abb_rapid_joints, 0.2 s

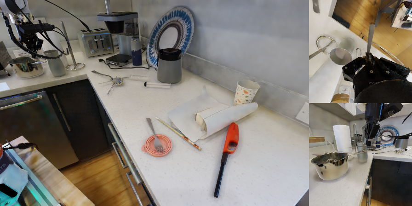R joints 17 5 29 -110 6 120 -54, 400 452 161, -5 15 -99, -99 -12 3, 11. Camera 71 -605 410, 68 47 -56, 56 -83 -2
MoveAbsJ [17.4,4.9,29.3,-109.7,5.7,119.5,-53.7], vmax, fine, tool0;
g_MoveTo 11.0;

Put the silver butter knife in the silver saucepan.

MoveAbsJ [21.7,13.3,30.5,-99.2,0.0,119.0,-44.8], vmax, fine, tool0;
g_MoveTo 0.0;
